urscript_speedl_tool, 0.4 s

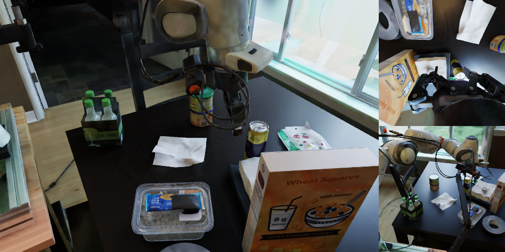R 111 395 562, 16 99 3, -7 -2 100, 80. Camera 602, 0 58 81, 100 0 0

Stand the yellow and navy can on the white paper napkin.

speedl(in_tool([-0.153, 0.134, 0.040, 0.01, -0.12, 0.00]), a=5)
rq_move(8)
